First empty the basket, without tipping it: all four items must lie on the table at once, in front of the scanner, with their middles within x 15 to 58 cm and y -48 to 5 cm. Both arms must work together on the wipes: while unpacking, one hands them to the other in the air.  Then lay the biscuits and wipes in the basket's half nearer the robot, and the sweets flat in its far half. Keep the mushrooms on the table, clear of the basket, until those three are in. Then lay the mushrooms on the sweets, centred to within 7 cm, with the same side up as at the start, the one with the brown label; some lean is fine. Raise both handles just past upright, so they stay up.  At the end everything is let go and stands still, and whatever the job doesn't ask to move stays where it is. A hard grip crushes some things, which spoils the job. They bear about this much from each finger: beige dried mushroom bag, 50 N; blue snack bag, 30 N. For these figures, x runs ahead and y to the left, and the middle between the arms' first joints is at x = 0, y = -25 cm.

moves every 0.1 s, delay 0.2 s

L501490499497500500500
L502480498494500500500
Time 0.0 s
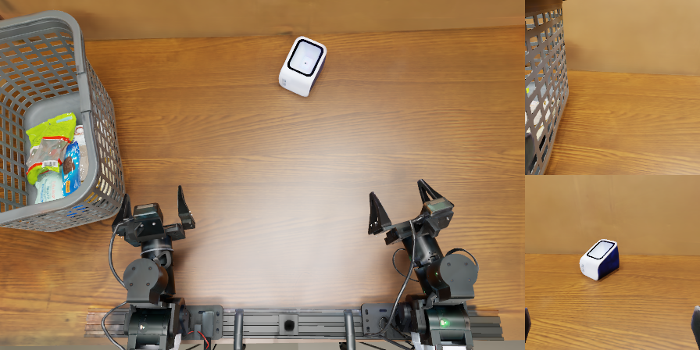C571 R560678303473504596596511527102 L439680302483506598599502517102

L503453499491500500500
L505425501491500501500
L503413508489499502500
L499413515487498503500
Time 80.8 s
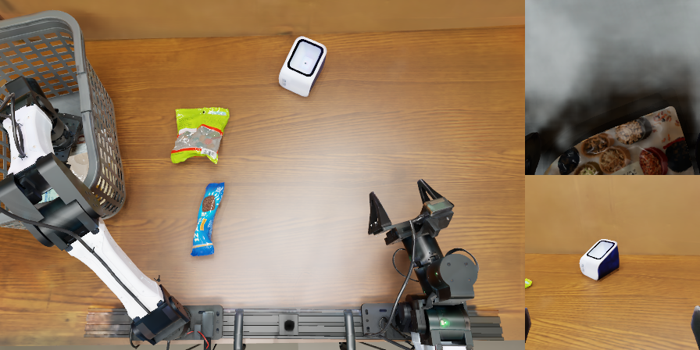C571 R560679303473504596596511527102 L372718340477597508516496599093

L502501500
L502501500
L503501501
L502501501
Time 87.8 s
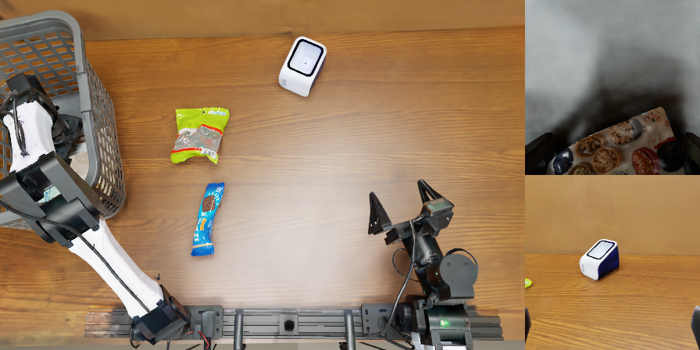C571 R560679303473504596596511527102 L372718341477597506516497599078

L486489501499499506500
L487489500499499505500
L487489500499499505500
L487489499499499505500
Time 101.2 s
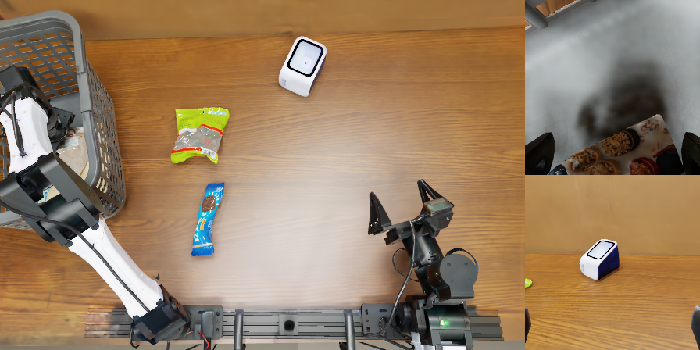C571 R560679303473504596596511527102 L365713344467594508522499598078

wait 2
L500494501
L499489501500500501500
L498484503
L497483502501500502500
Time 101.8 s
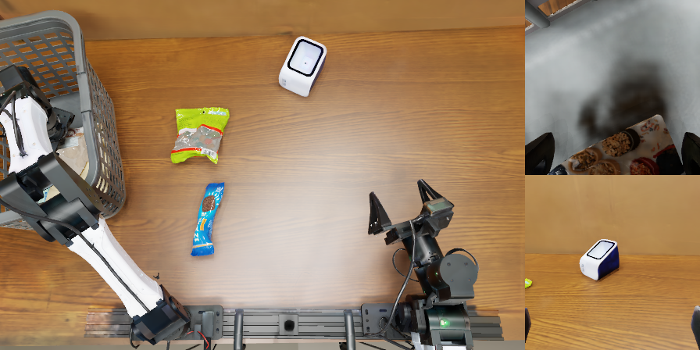C571 R560679303473504596596511527102 L365712344467594507522500598078

L497482503501500503500
L498483502
L498482501500500503500
L498482501
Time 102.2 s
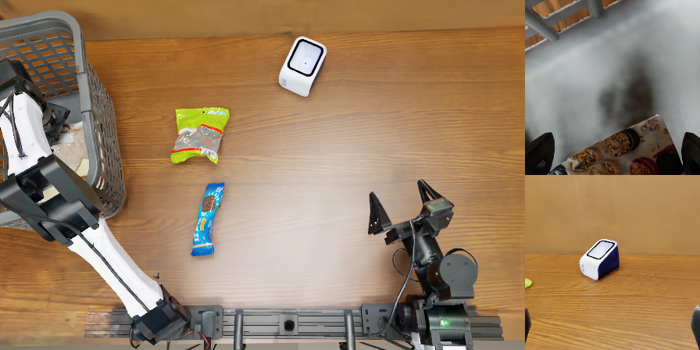C571 R560679303473504596596511527102 L364707344466594508522500598078

L499483500500500503500
L498483501
L500488501
L499492502
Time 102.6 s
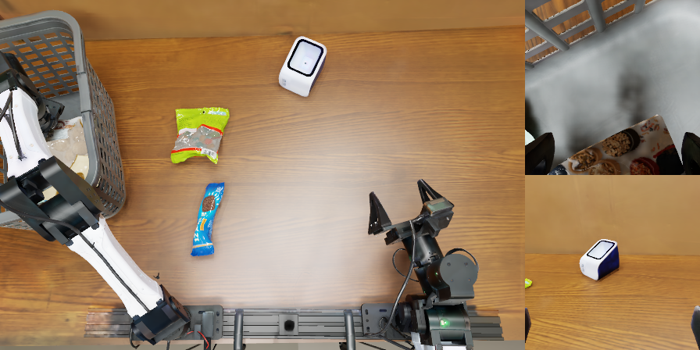C571 R560679303473504596596511527102 L364702344464593507521501598078

L500497501
hold
hold
hold
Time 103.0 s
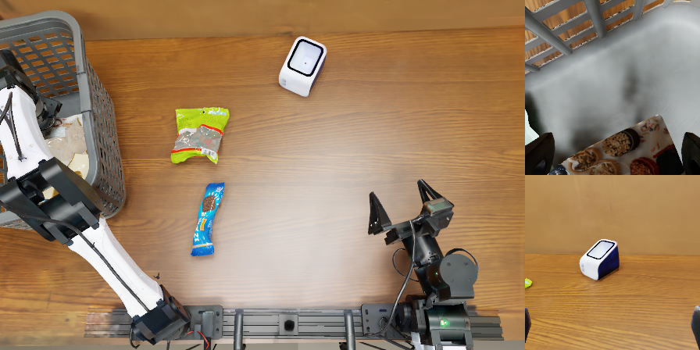C571 R560679303473504596596511527102 L363700344463592507521501598078

hold
L501496501500502501500
L500493502500503502500
L500487504501505503500
L499481505501506504500
L499469508503509506500
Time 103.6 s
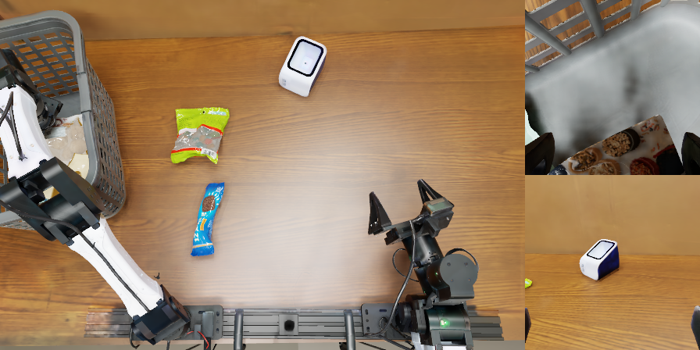C571 R560679303473504596596511527102 L364699345462592507523502597078

L498459509504512509500
L499450510504515510500
L500436511505516513500
L500422510506518515500
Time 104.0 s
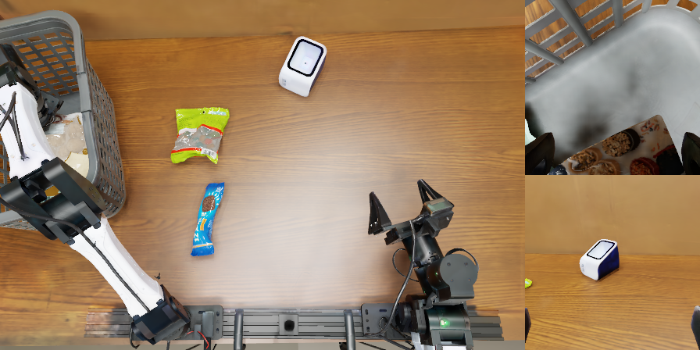C571 R560679303473504596596511527102 L364697347460591510532504595078

L502416507506519517500
L504414505506520518500
L505415503505520519500
L508412502505521520500
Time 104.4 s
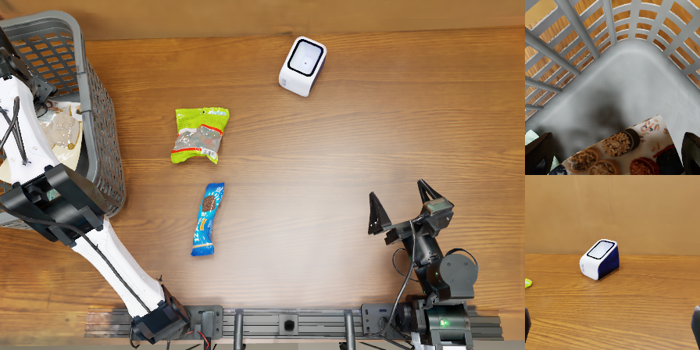C571 R560679303473504596596511527102 L364681351452585521548506587078

L510410500504522521500
L515407496503523522500
L518405492503524523500
L529405487501527524500
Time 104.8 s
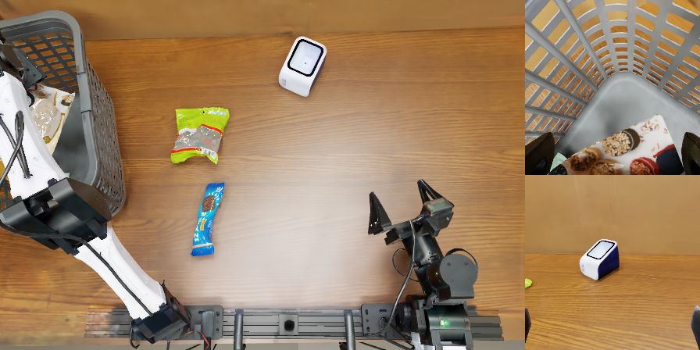C571 R560679303473504596596511527102 L366661354445576534565514575078

L537404482499530524500
L550415479497533521500
L559428476496536518500
L567453477494539512500
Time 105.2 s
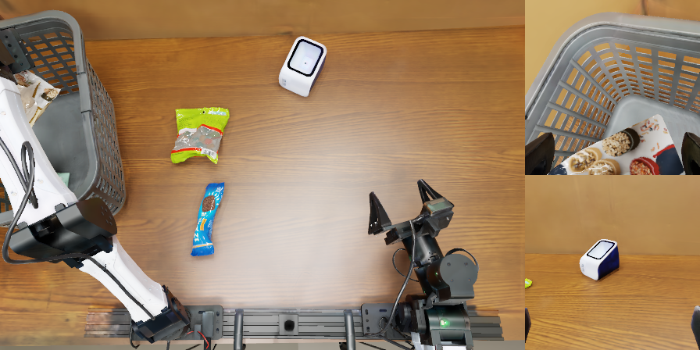C571 R560679303473504596596511527102 L374636351440564548577531555078

L572475478491540506500
L575501486486540502500
L576516496485541500500
L576527502485540499500
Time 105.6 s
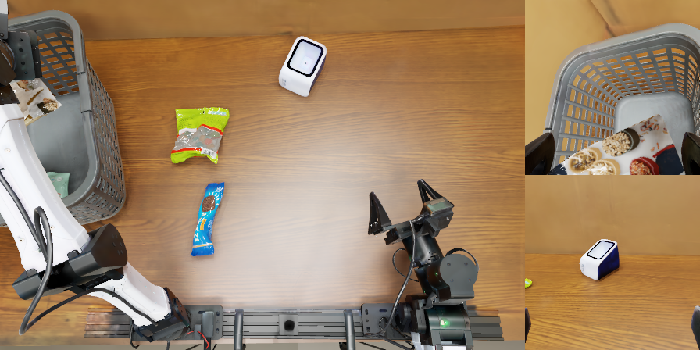C571 R560679303473504596596511527102 L393621344452562563587544522078

L576530501485539499500
L576532499486538499500
L576532497487538500500
L575535494486537500500
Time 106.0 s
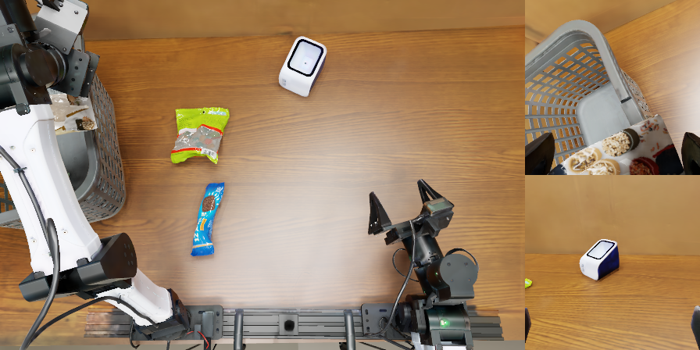C571 R560679303473504596596511527102 L416632346478575562587544478078

L575537491485537500500
L573539489485536500500
L571543489485536499500
L569549488483536500500
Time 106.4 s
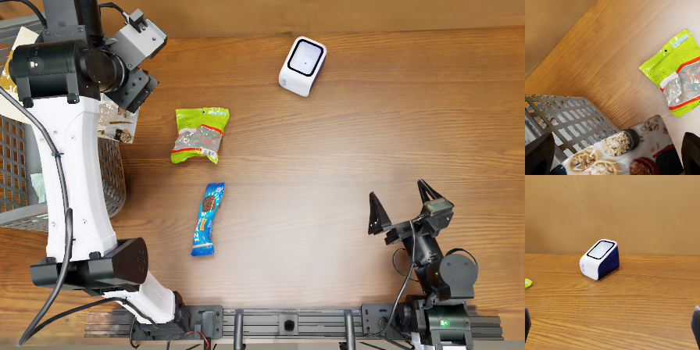C571 R560679303473504596596511527102 L440644346498585552570538440078

L569553487482536500500
L568556485482536500500
L566555483483536499500
L564555480484536499500
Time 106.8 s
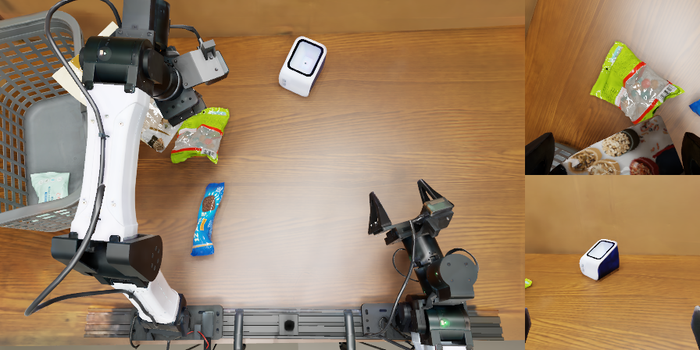C571 R560679303473504596596511527102 L463657344512593535541528413077

L563555479484536498500
L563558478484536498500
L562560477484536497500
L560562474485536497500
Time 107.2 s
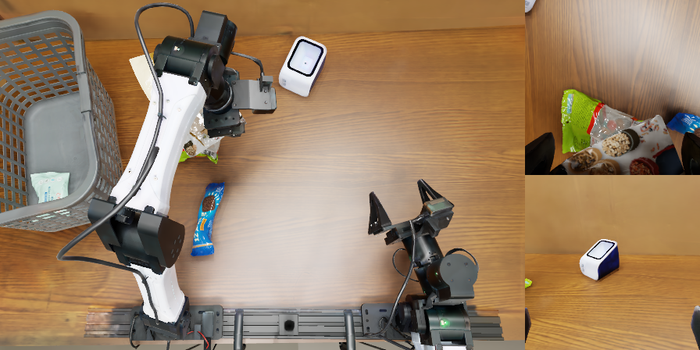C571 R560679303473504596596511527102 L484674340518597514505514401077

L559562471485536496500
L550558470486532495500
L543555471487528495500
L529550478491519495500
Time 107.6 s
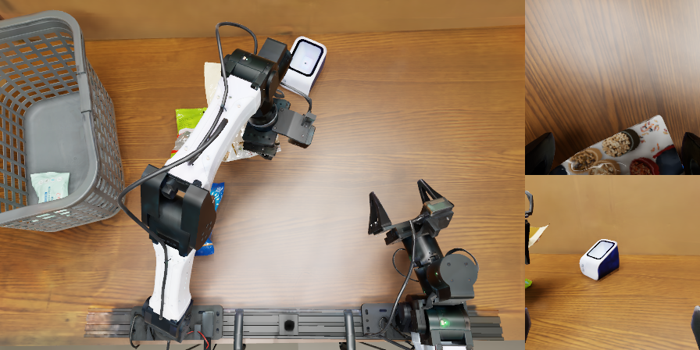C571 R560679303473504596596511527102 L503694333517598493467499406077

L518549482492513495500
L508543484493506496500
L502538485493503497500
L501529486493501497500
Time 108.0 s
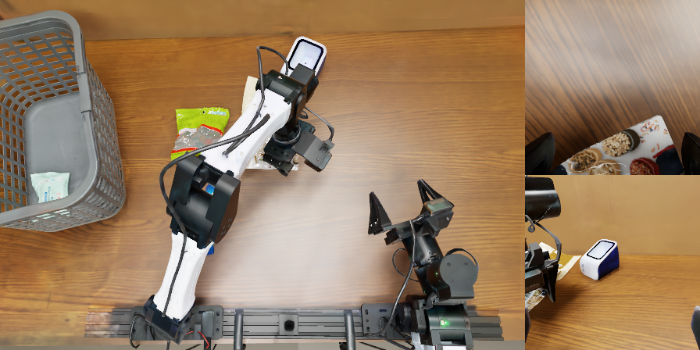C571 R560679303473504596596511527102 L513710329516597484448495415077

L501524487494500497500
L501521487494500497500
L501520487494500498500
L501516487494500498500
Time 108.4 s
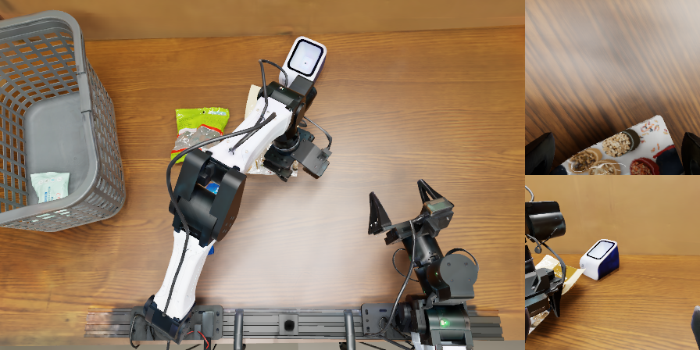C571 R560679303473504596596511527102 L513718329516597484446495416077

L501512488494499498500
L501509488494499498500
L501508488494499497500
L501508488494499497500
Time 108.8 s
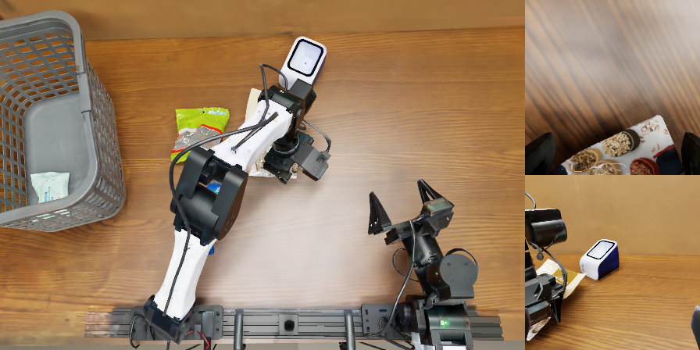C571 R560679303473504596596511527102 L513721328516597483446494416077

L501507488494499497500
L501505491495499498500
L501502495497499498500
L500501497498500499520
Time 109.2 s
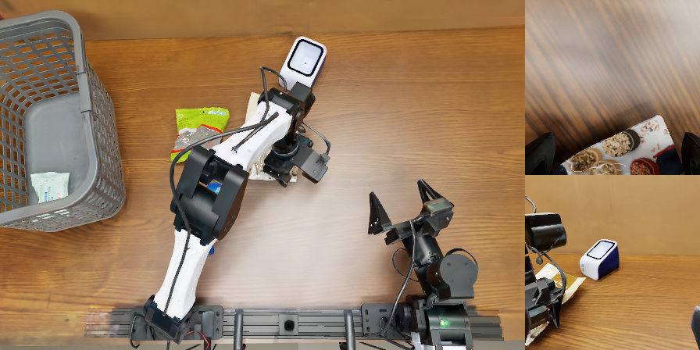C571 R560679303473504596596511527102 L513722327517596480446492416077

L500500499499500500520
L499500500500500500511
hold
hold
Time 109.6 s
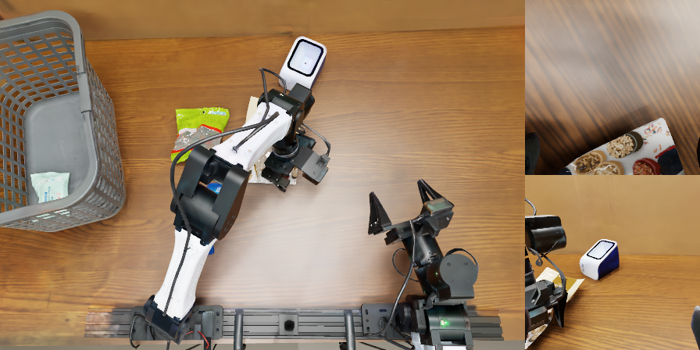C571 R560679303473504596596511527102 L513722325519596478446491416096

hold
L502493504
L505487507
L507476510
L509468513503500498500
L503459511504498498500
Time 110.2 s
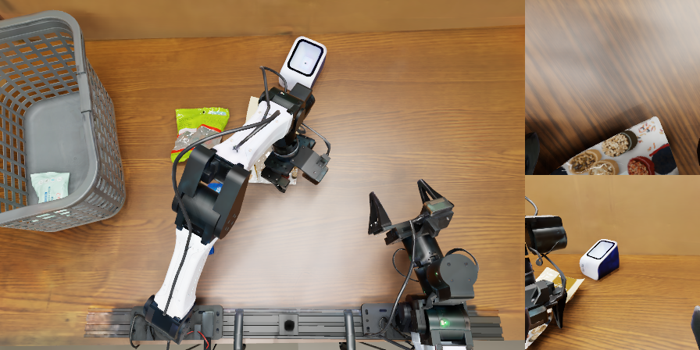C571 R560679303473504596596511527102 L513721325517596476446489417096

L497455510505496498500
L481448512506489498500
L469435518509483498500
L454423521512476498500
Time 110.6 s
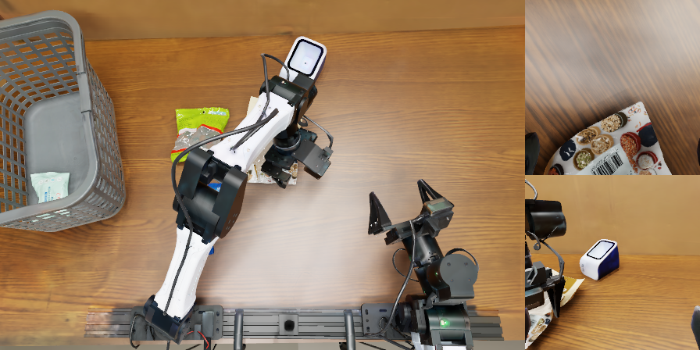C571 R560679303473504596596511527102 L513714325516595474447486417096

L446421518513473499500
L441426509512472500500
L437435500509471502500
L435440496509469502500
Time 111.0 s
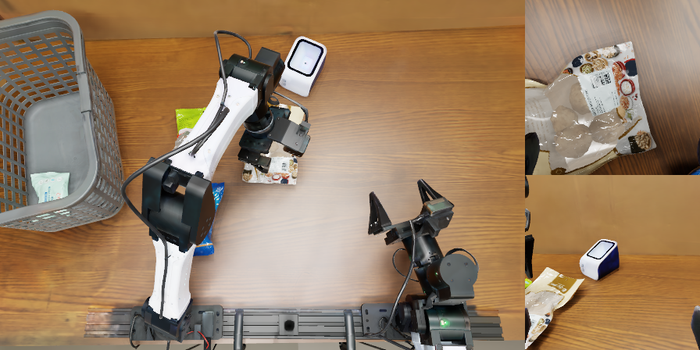C571 R560679303473504596596511527102 L498695330523596485467493406096

L434442494509468502500
L432443492510467502500
L431445492511467502500
L431448491512467501500
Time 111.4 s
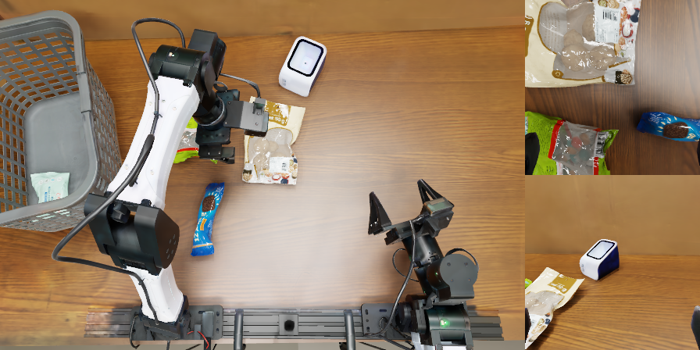C571 R560679303473504596596511527102 L477677330525597499498500400096

L430449491512467501500
L430449490513467501500
L430447492515468502500
L430444492518469503500
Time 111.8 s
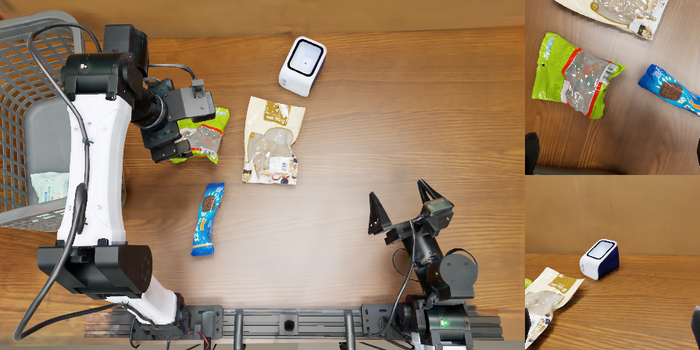C571 R560679303473504596596511527102 L454663328523596516533508406096

L430442488519470504500
L430444482518470505500
L431447478517470505500
L434457474513471504500
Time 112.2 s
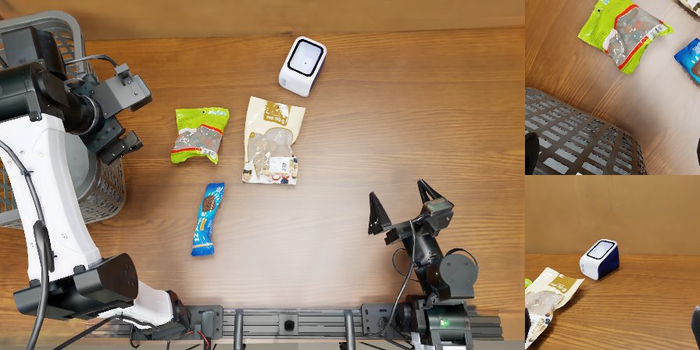C571 R560679303473504596596511527102 L429651326514593535562520424096

L437465472511472504500
L445484478505476502500
L451499485500479500500
L451520495496479498500
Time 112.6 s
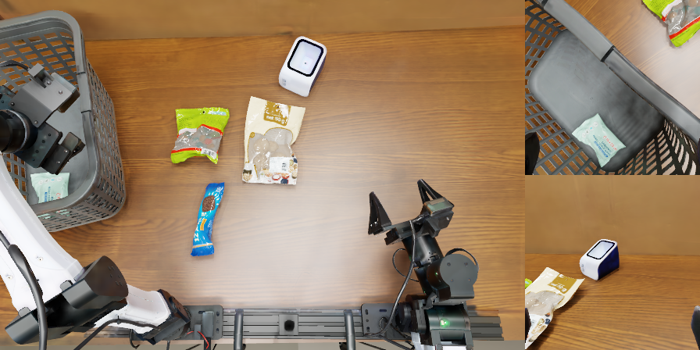C571 R560679303473504596596511527102 L406643318498589545582527449096

L447539501492477496500
L449554501488475495500
L452563498485473494500
L457567496485473495495
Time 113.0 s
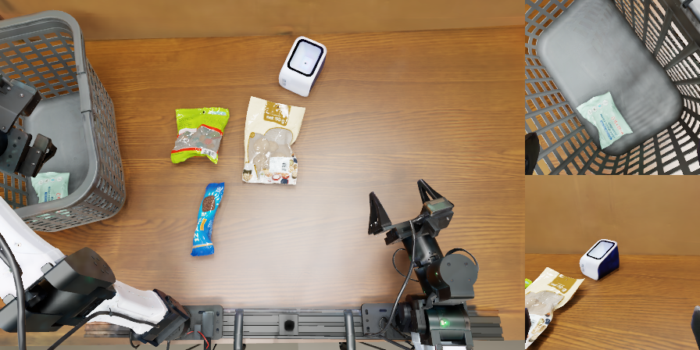C571 R560679303473504596596511527102 L390651318493591541591522466096

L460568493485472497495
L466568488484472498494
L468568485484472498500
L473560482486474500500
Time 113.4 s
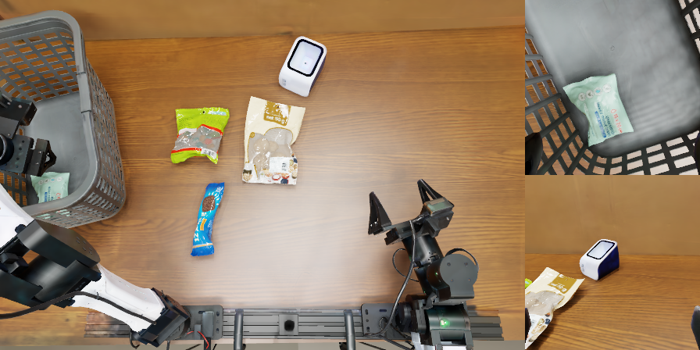C571 R560679303473504596596511527102 L377675319493597524598510486092

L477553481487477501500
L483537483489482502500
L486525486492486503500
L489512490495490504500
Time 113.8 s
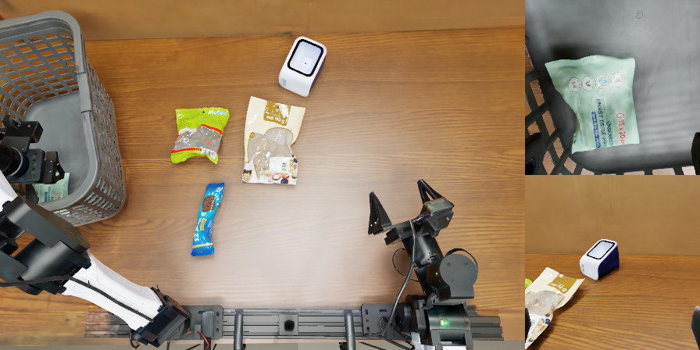C571 R560679303473504596596511527102 L371696316494599509600505506090

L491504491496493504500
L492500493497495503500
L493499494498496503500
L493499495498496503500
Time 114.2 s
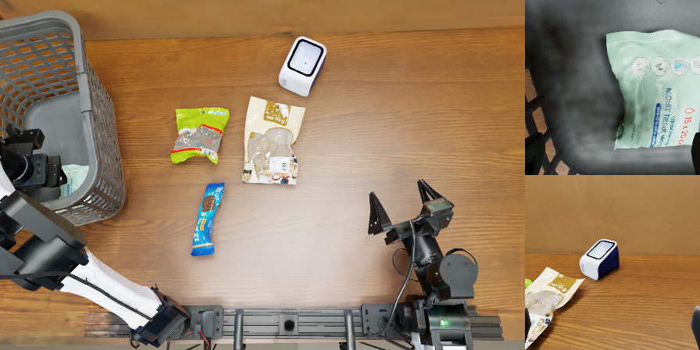C571 R560679303473504596596511527102 L369701314493600505599506513090

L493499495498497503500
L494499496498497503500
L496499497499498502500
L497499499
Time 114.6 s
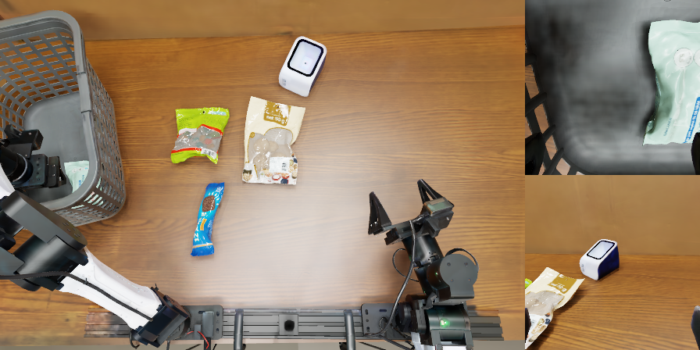C571 R560679303473504596596511527102 L369701313492600504599507515090

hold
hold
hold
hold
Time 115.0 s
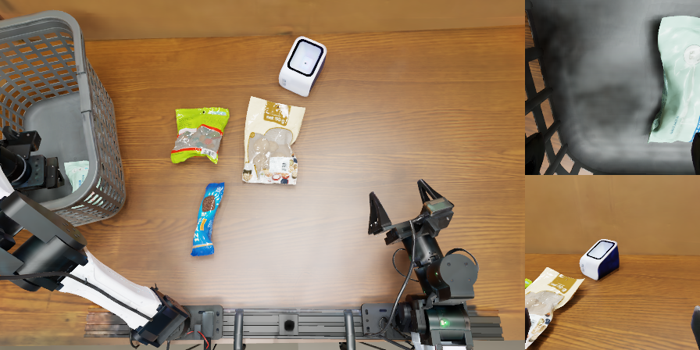C571 R560679303473504596596511527102 L368701313491600503598509517089

L507499504
L515499508502502501500
L529499511503503501500
L542494515504504501500
L544485517506504502500
L540481516508503503500
L531483510507501502500
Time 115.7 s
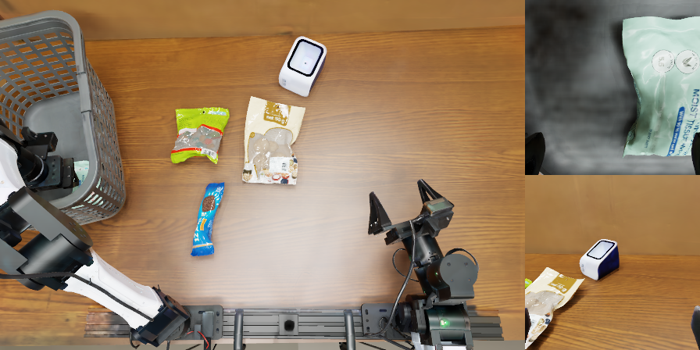C571 R560679303473504596596511527102 L376706315491600502599508514089

L526487506505501500500
L517488505505501500500
L511488504504501500500
L509487504504501500500
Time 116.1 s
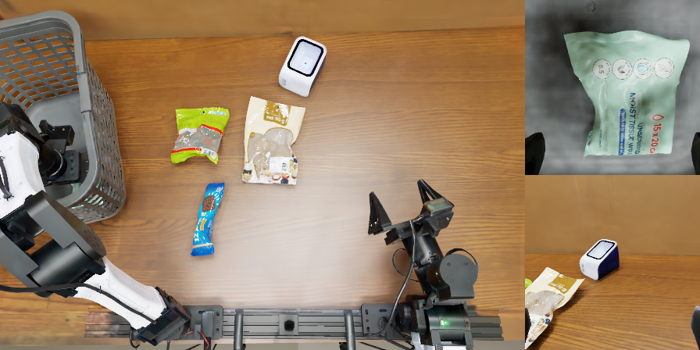C571 R560679303473504596596511527102 L384704317490599505599510513089

L508487505504501500500
L508487505504501500500
L508487505504502500500
L507489504504501500500
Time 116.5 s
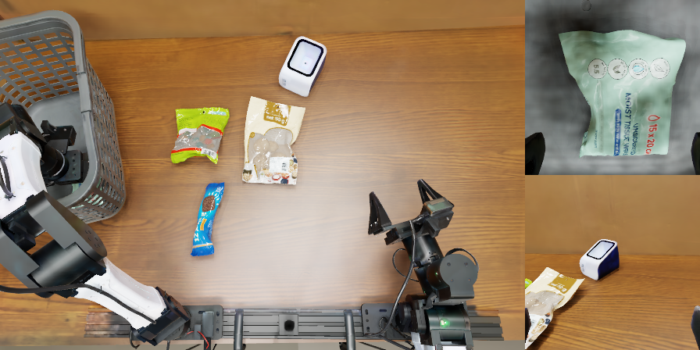C571 R560679303473504596596511527102 L384704318490599506599510514089

L505493501
L503499499
L502502499
L501502499
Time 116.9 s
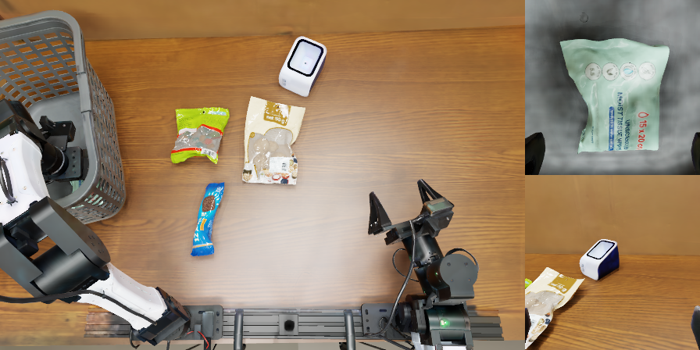C571 R560679303473504596596511527102 L386701319489599510599510513089

hold
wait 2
L500511503500501500500
L501521505500502500500
L501530505
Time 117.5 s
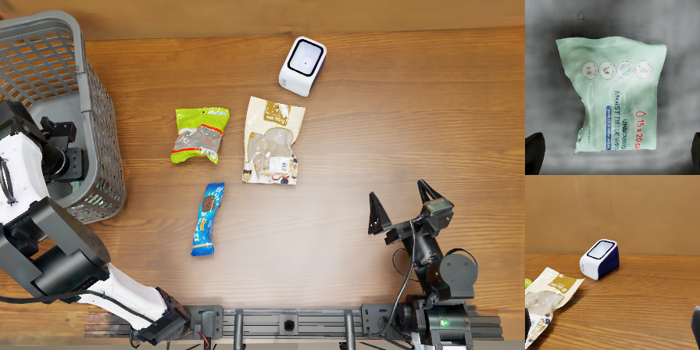C571 R560679303473504596596511527102 L386701319490599510599509513089

L501537503498503499500
L501536501497502498500
L502534498496502498500
L501528498496502498500
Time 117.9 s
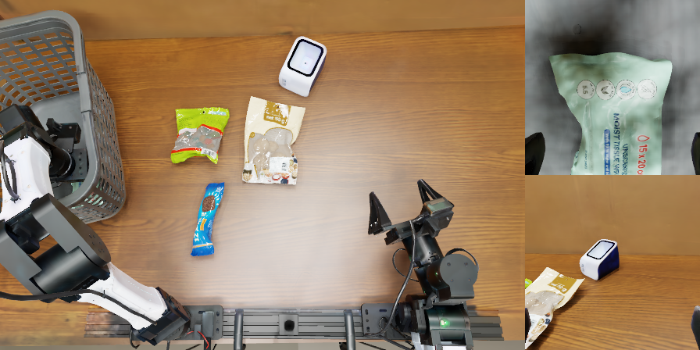C571 R560679303473504596596511527102 L386707321487598513599511513089

L500524499496502498500
L500522499496502498500
L500521499497502498500
L501519498497502499500
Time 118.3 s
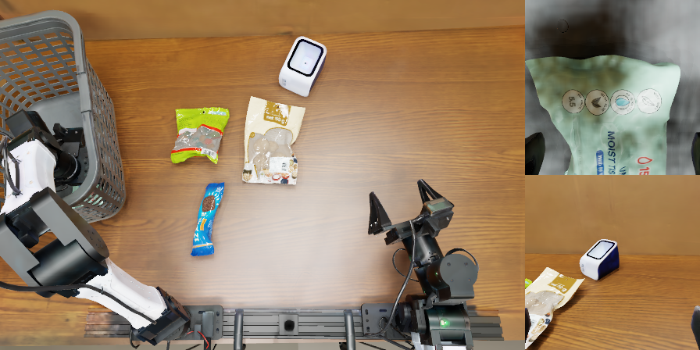C571 R560679303473504596596511527102 L386712321488599512599510513089

L501519498497502499500
L501517498497502498500
L500515498497502498500
L500514499497502498500
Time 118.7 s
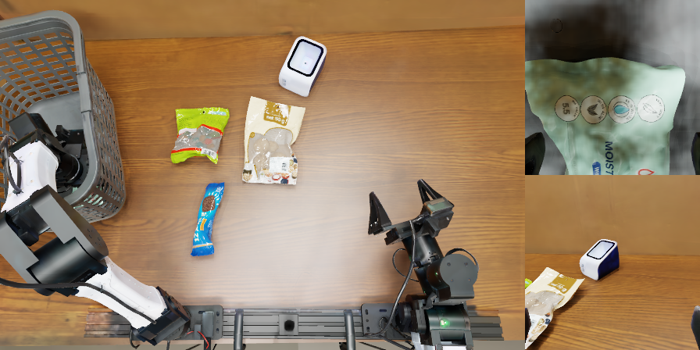C571 R560679303473504596596511527102 L386714321488599512599510513089

L500514499497502499500
L500514499497502499500
L500513498497502499500
L501511498497502499500
L500506499
